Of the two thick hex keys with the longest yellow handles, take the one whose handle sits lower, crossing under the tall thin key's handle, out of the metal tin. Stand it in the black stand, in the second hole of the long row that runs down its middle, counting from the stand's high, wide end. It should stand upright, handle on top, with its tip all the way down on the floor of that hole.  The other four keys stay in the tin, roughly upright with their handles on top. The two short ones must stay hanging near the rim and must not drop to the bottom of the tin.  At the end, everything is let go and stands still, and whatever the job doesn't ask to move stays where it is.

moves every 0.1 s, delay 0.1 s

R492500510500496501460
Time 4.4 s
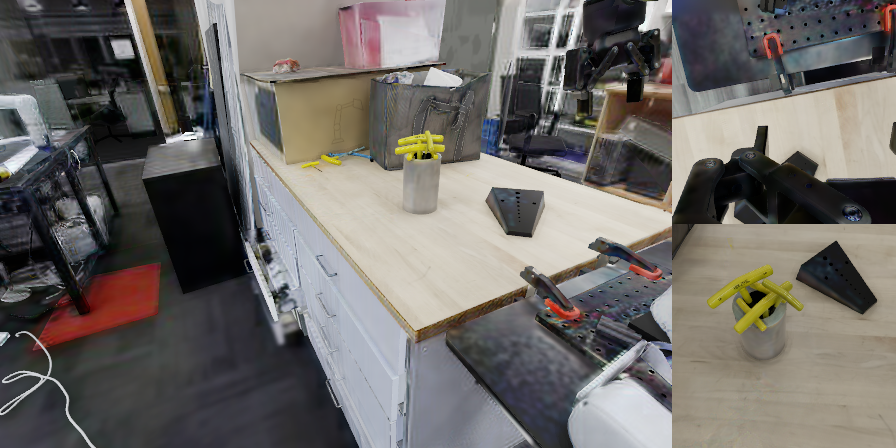C528 R609535393517597485403513478088e631438292

R483500520500492502460
R474501531500488502461
R468500537499486503470
R466501540498486503480
R465502541497485503489
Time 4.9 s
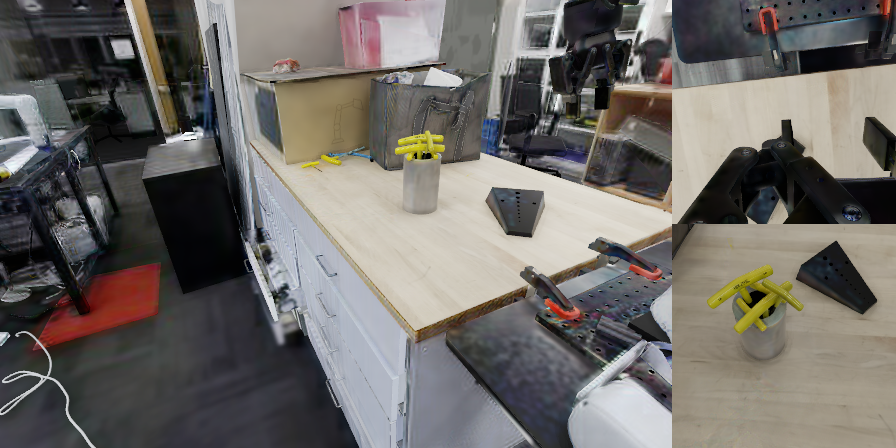C528 R603535400516598489406512468052e630435299

R464503542497485503500
R464503542497485503500
R464504542498485503500
R463504542498485504500
R464504541498485504500
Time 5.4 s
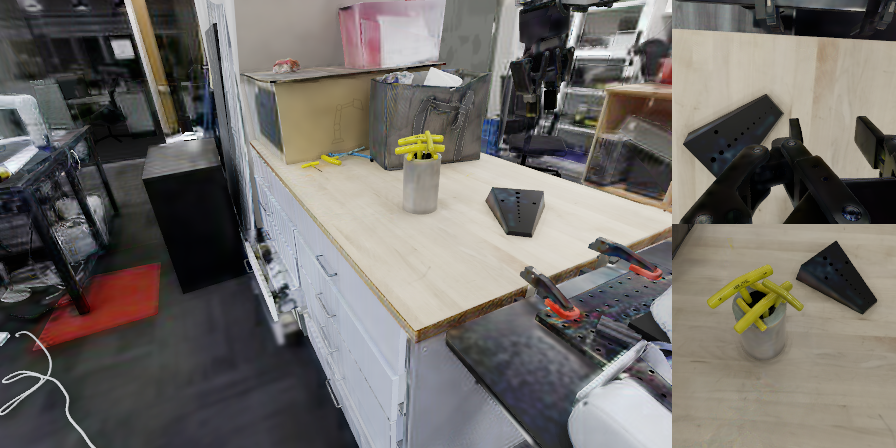C528 R592536414515599491413509452045e625429316

R464505541498485504500
R464506542498485504500
R464507542498485504500
R464508542498485503500
R464509542498485503500
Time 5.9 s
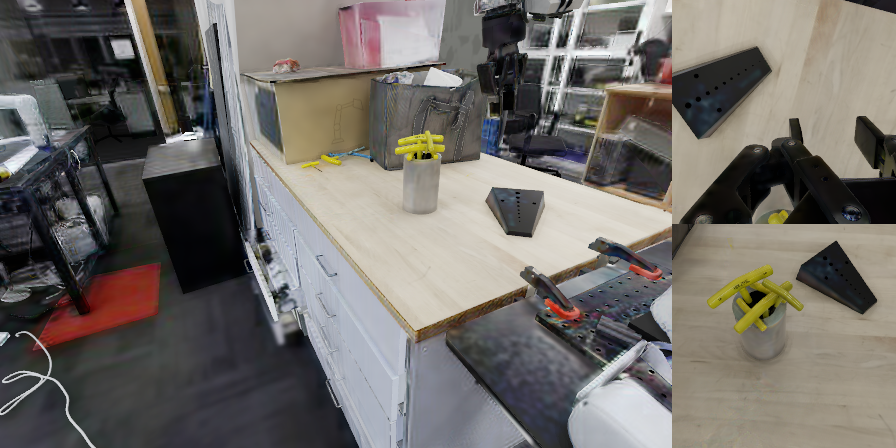C528 R580538428512599494423505437045e619427331

R464509542498485504500
R464509542498485504500
R464510542498485504500
R464510542498485504500
R463511542498485504500
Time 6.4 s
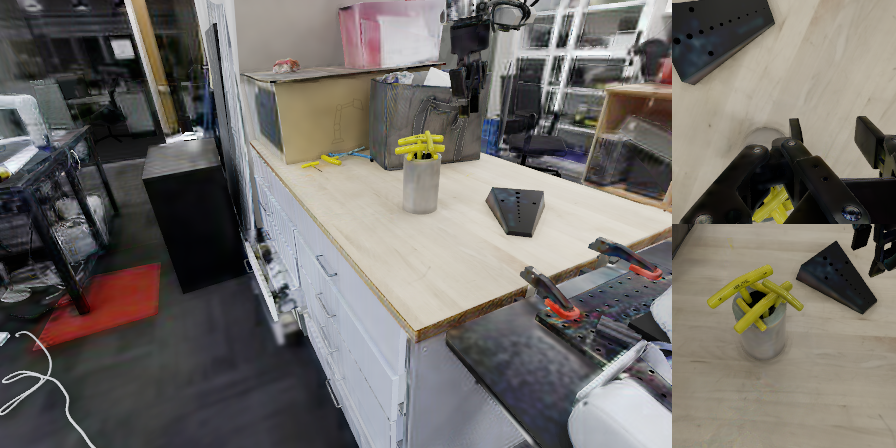C528 R568541442510599495436503424045e612429346

R463512542499485504500
R464513542499485504500
R464514542499485504500
R464514542499485504500
R465514540499486503500
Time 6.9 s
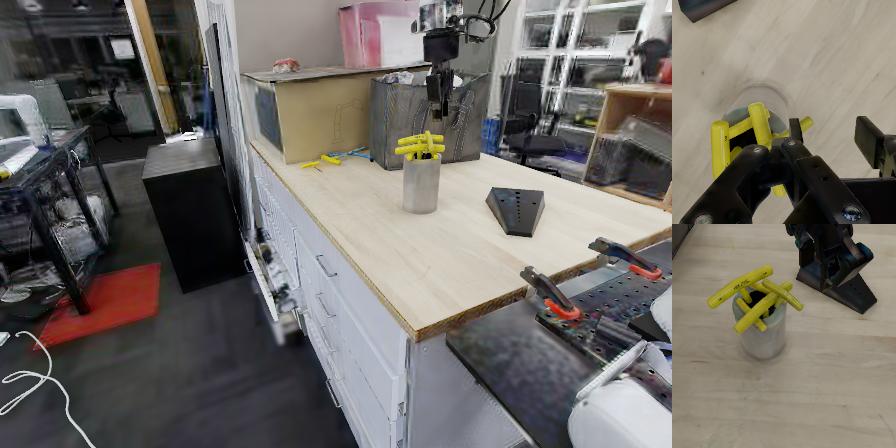C528 R557545456507600496450500413045e605433359

R472511531499489503500
R476510527499491503500
R479508523498492503500
R481506521499493502500
R483505518498493502500
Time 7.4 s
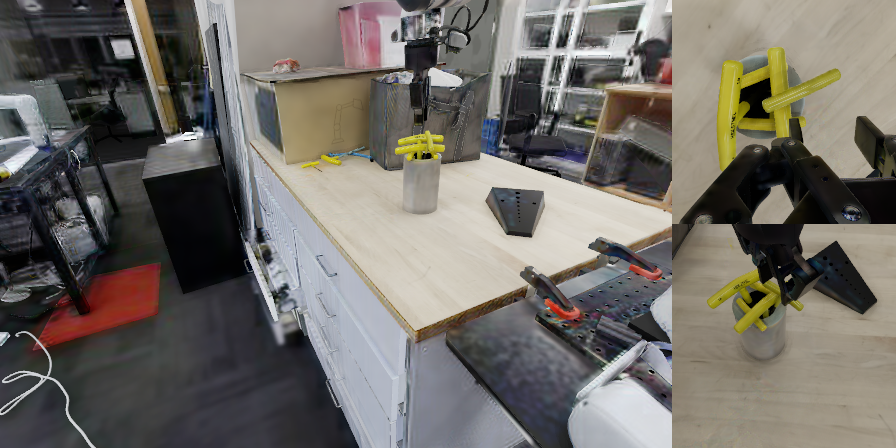C528 R549549466505600497461499408045e599439369

R486505515498494502500
R489504512498495502500
R490504509498496501500
R491503508498496501500
R491503507498496501500
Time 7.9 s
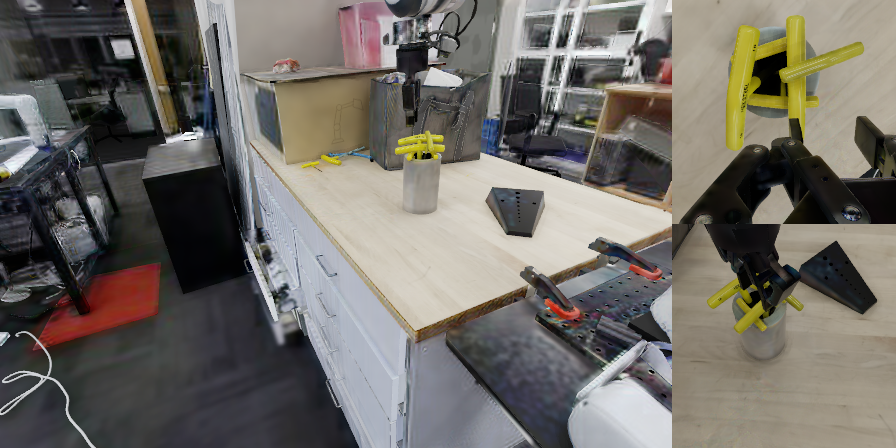C528 R545550471504600498466500406045e597442373

R492503507497496501500
R495502505497497501500
R496501503497497501500
R498501501498498501500
hold
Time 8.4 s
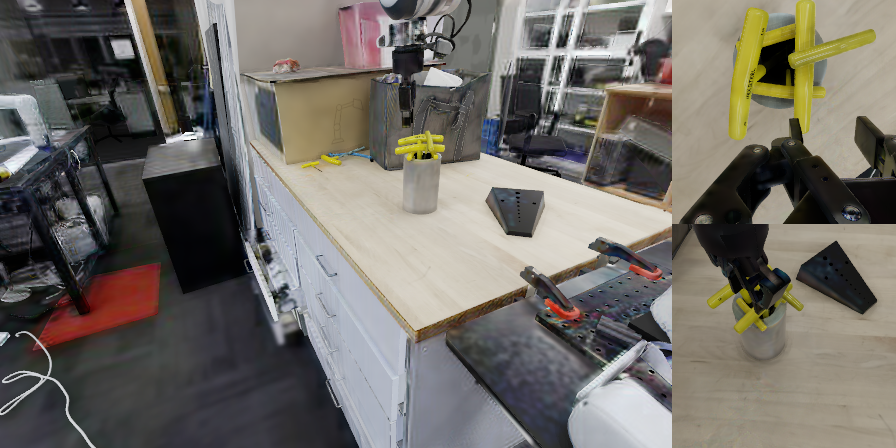C528 R543551473503600498469500405045e596444375

hold
hold
hold
hold
hold
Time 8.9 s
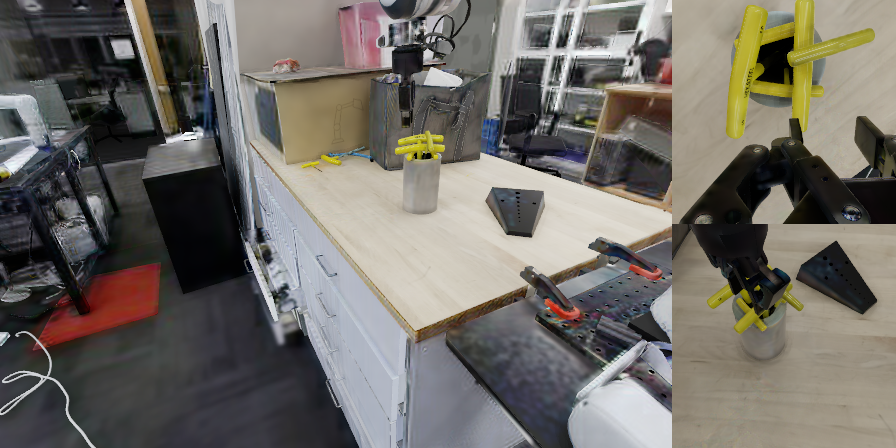C528 R542551473503600497470498405045e596444376

hold
hold
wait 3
R501509503499501500500
R501519506
R502528508499502499500
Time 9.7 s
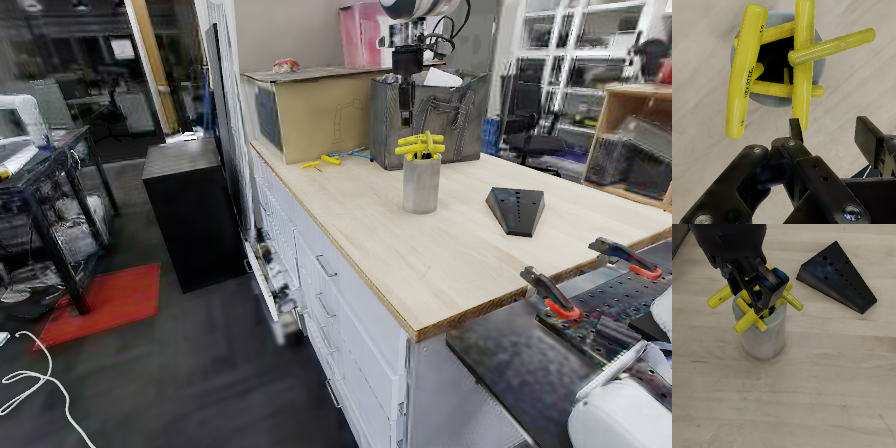C528 R542552473503600496470497405045e596445377

R501532509
R499530510
R498521509
R498516508502501500488
R499513506503501501488
